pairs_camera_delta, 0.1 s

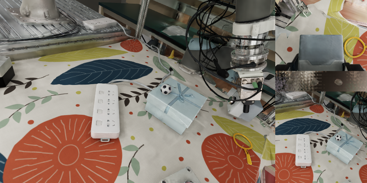R 365 44 542, 24 85 47, -35 53 -77, 70. Camera 368, 21 -76 -61

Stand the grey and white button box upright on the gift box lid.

position x=-11 y=-26 z=-27 rotation rx=+5.9 ry=-4.7 rz=+11.1 grip=-41
